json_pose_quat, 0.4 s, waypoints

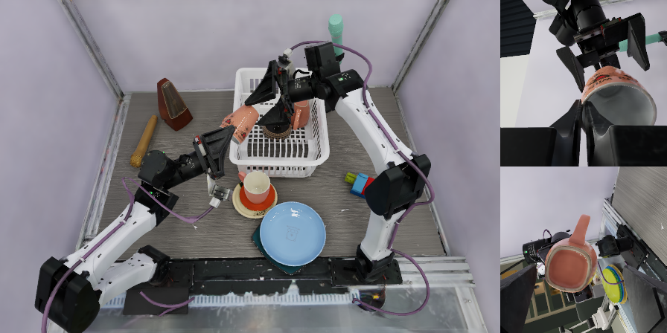R 332 8 360, 5 94 -32, 7 -33 -94, 87. L 257 69 374, 35 -92 19, 32 -7 -95, 5. Camera -176 16 958, 50 1 -87, -1 -100 -2
{"right": {"position": [0.332, 0.008, 0.360], "rotation": [0.580, -0.814, -0.014, -0.038], "gripper": 0.087}, "left": {"position": [0.257, 0.069, 0.374], "rotation": [0.240, -0.028, 0.637, -0.732], "gripper": 0.005}}

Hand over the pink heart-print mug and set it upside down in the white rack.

{"right": {"position": [0.315, 0.042, 0.360], "rotation": [0.593, -0.804, -0.016, -0.049], "gripper": 0.088}, "left": {"position": [0.257, 0.069, 0.373], "rotation": [0.238, -0.029, 0.638, -0.731], "gripper": 0.000}}
